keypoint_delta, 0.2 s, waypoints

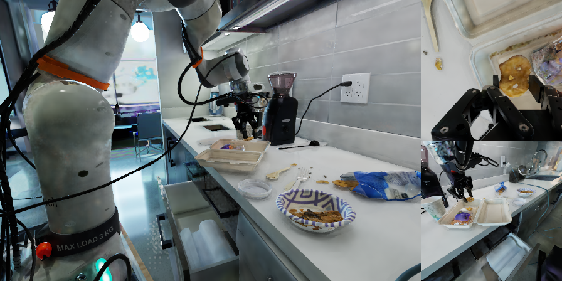R 154 203 875, 18 97 -16, -69 24 68, 43. Camera 290, -1 24 97, 100 4 0

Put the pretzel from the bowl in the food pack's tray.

R507530514502498501508498494
